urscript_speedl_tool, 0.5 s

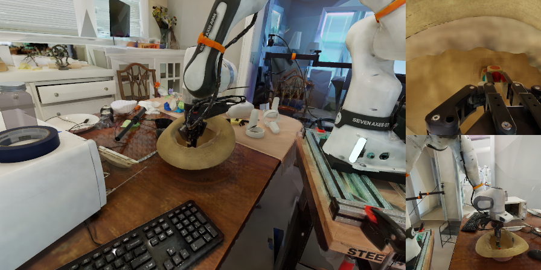R -16 358 682, -1 100 0, -65 0 -76, 18. Camera 414, 3 42 91, 100 -7 0

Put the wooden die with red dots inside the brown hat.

speedl(in_tool([0.001, 0.000, 0.028, -0.01, 0.01, 0.00]), a=5)
rq_move(255)
